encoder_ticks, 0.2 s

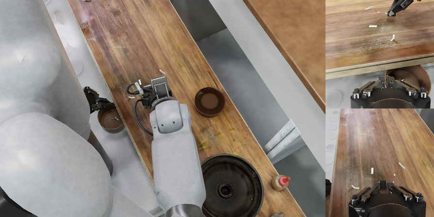R joints -35 57 -52 93 21 -24 -13, 275 103 26, 10 65 -75, 99 -15 0, 15. L joints 109 -71 -5 -96 -11 1 -19, 138 146 -48, 63 -9 -77, -15 -99 -1, 5. Camera 106 -327 995, 17 34 -93, 90 -44 0
1646,2696,1456,3102,2284,1773,1904,15,3288,1237,1993,961,1920,2063,1827,5

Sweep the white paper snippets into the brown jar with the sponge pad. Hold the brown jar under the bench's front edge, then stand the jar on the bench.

1669,2707,1465,3071,2291,1780,1880,9,3288,1237,1993,961,1920,2063,1827,0
